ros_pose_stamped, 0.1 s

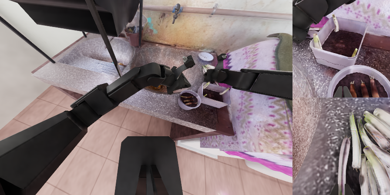R 612 -365 13, 75 -4 -66, -4 -100 1, 6. L 441 -158 115, -2 -93 -38, -100 2 0, 1. Base. Camera 217 26 398, 50 0 -87, 0 -100 0
right_pose: {position: {x: 0.6120, y: -0.3650, z: 0.0128}, orientation: {x: 0.911, y: -0.016, z: 0.413, w: 0.012}}
right_gripper: {position: 0.0058}
left_pose: {position: {x: 0.4410, y: -0.1576, z: 0.1148}, orientation: {x: 0.580, y: -0.593, z: 0.392, w: 0.398}}
left_gripper: {position: 0.0013}
base: {forward: 0.0000, left: 0.0000, turn_left: 0.000}

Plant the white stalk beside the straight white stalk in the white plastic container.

right_pose: {position: {x: 0.6106, y: -0.3661, z: 0.0178}, orientation: {x: 0.915, y: -0.018, z: 0.403, w: 0.016}}
right_gripper: {position: 0.0025}
left_pose: {position: {x: 0.4409, y: -0.1576, z: 0.1149}, orientation: {x: 0.580, y: -0.593, z: 0.392, w: 0.398}}
left_gripper: {position: 0.0030}
